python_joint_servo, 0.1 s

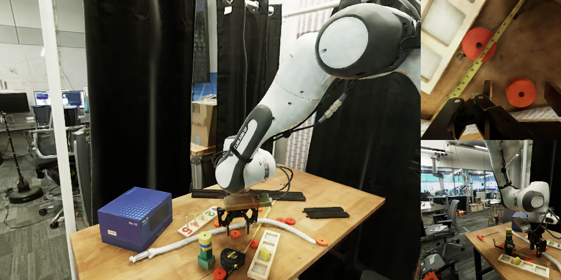R joints -2 30 -7 -122 4 150 27, 555 -88 19, -3 0 -100, 61 79 -2, 60. Camera 123 463 531, 69 -68 -25, -70 -71 -1
arm.servo_j([-0.034, 0.516, -0.115, -2.135, 0.074, 2.626, 0.463])
arm.gripper.move(0.060)

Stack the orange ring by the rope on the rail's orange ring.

arm.servo_j([-0.056, 0.544, -0.097, -2.116, 0.090, 2.663, 0.436])
